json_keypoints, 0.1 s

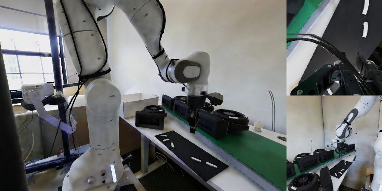R 386 -113 119, 1 -1 -100, -90 -44 0, 22. Camera -75 -438 381, 48 85 -20, 87 -49 1
{"arm": {"points": [384.9, -111.7, 238.6, 405.1, -103.8, 118.7, 367.3, -122.3, 118.5]}}

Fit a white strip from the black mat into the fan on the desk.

{"arm": {"points": [381.8, -183.6, 206.9, 401.3, -174.7, 87.0, 362.7, -191.6, 86.9]}}
